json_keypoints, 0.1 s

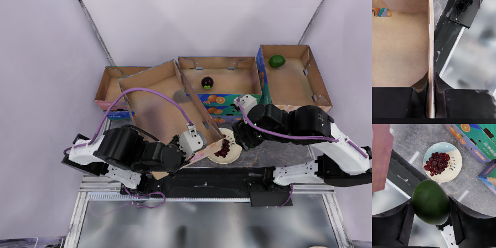R 106 -132 351, 50 40 -77, 62 -78 0, 59. L 10 67 386, 31 -67 -67, -91 -41 -1, 4. Camera -180 47 955, 49 3 -87, -1 -100 -5
{"right": {"points": [45.7, -179.6, 443.8, 81.1, -101.1, 351.3, 130.6, -163.3, 351.6]}, "left": {"points": [-28.0, 148.1, 466.0, -1.4, 62.3, 385.5, 20.5, 72.2, 385.8]}}

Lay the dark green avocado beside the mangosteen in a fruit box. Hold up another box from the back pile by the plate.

{"right": {"points": [43.7, -181.9, 451.4, 73.4, -102.8, 358.6, 123.6, -156.5, 358.0]}, "left": {"points": [-54.8, 153.4, 462.8, -27.9, 69.3, 380.9, -8.4, 77.2, 381.8]}}
